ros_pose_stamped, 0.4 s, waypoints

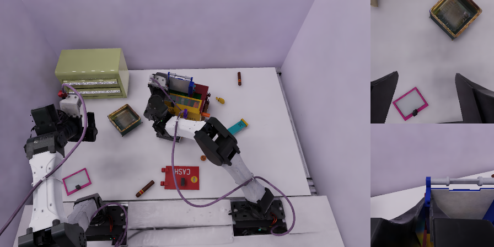R 500 39 210, 94 -31 13, -31 -95 0, 7. L 268 343 217, 74 -9 -67, -12 -99 0, 86. Camera -156 -6 958, 51 -3 -86, -4 -100 1
right_pose: {position: {x: 0.4999, y: 0.0391, z: 0.2101}, orientation: {x: 0.651, y: -0.105, z: 0.742, w: 0.117}}
right_gripper: {position: 0.0067}
left_pose: {position: {x: 0.2684, y: 0.3434, z: 0.2170}, orientation: {x: 0.912, y: -0.055, z: 0.406, w: 0.025}}
left_gripper: {position: 0.0860}

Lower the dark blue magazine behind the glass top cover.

right_pose: {position: {x: 0.4999, y: 0.0396, z: 0.2143}, orientation: {x: 0.645, y: -0.096, z: 0.749, w: 0.117}}
right_gripper: {position: 0.0000}
left_pose: {position: {x: 0.2687, y: 0.3434, z: 0.2164}, orientation: {x: 0.911, y: -0.057, z: 0.407, w: 0.028}}
left_gripper: {position: 0.0865}
